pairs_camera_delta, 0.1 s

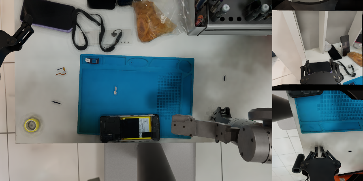R 213 85 602, 1 0 100, 4 -100 0, 10. L -263 -157 460, 25 -93 28, 97 25 -5, 72. Camera 618, -1 1 -100

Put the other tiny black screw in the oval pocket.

R: position x=+0 y=+0 z=+5 rotation rx=+0.1 ry=+0.1 rz=-0.2 grip=+1
